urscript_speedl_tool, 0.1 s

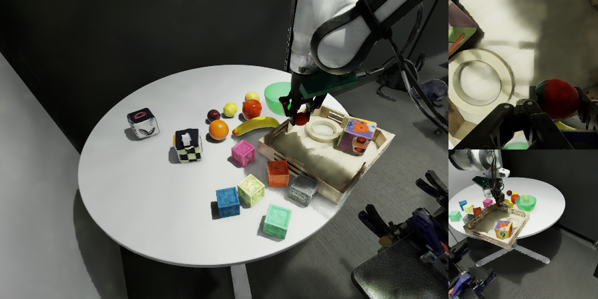R 194 451 551, 4 100 -1, -97 3 -26, 43. Camera 554, -6 71 70, 100 8 0

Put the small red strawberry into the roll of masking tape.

speedl(in_tool([-0.011, -0.080, 0.020, -0.02, 0.02, -0.13]), a=5)
rq_move(245)
